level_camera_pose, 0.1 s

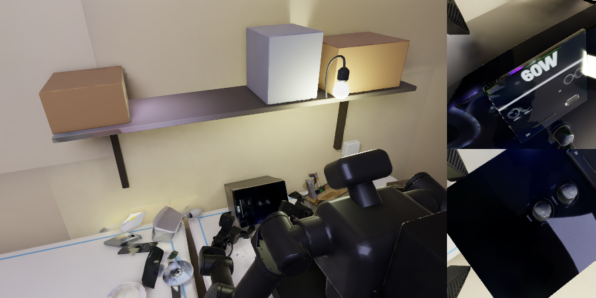R 239 945 1127, -32 47 82, 44 -69 57, 108. L 50 1001 1134, 42 17 89, 87 20 -45, 108. Camera 1060, -2 48 87, 100 4 0
R560736532468547582544431557108 L513750533542517589587520455108

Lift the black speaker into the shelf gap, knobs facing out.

R560737532467546582545431557108 L513749534542517589587520455108
